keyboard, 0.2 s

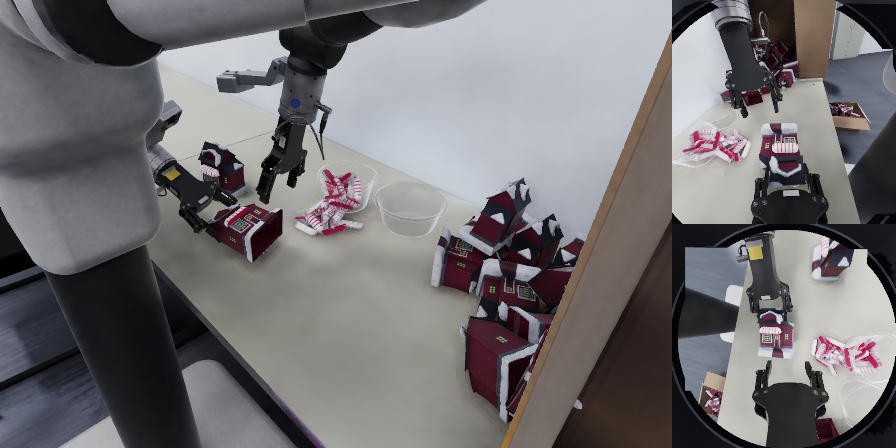R -90 379 662, -23 97 10, 56 5 83, 63. L -200 459 681, 77 50 -41, -53 13 -84, 60. Camera 522, 1 56 83, 100 -2 0

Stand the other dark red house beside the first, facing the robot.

R> d25 r8 w6 k1 e3 l2 L> a1 r10 w8 i6 e5 j2 x13
